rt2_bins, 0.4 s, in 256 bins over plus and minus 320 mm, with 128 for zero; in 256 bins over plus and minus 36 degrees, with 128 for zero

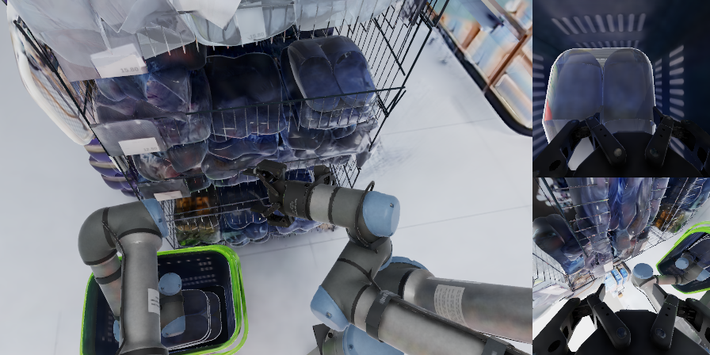R 351 -116 968, 56 71 -42, -56 -5 -83, 88. L 331 256 173, 1 26 -97, 100 -6 0, 88. Camera -26 -76 1634, 51 -11 -85, -20 -98 0

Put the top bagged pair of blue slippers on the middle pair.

0 128 128 128 188 216 91 0 128 128 128 128 128 130 128
